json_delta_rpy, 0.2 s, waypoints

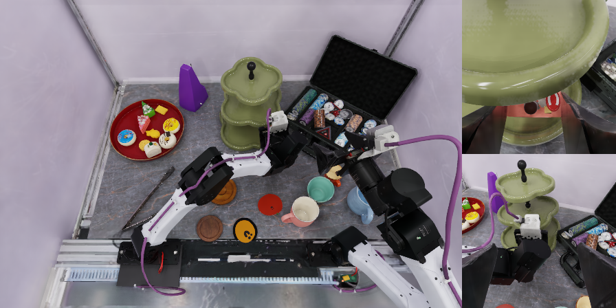R 200 -214 378, 93 37 4, 37 -93 -4, 87. L 434 -97 80, 95 23 -19, 25 -97 6, 53. Camera -163 5 954, 49 4 -87, 2 -100 -3

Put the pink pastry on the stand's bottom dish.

{"right": {"position": {"x": 0.0, "y": 0.0, "z": 0.2}}, "left": {"position": {"x": 0.8, "y": 2.2, "z": -27.2}, "rotation": {"roll": 2.4, "pitch": 1.4, "yaw": -0.4}, "grip": 0.47}}
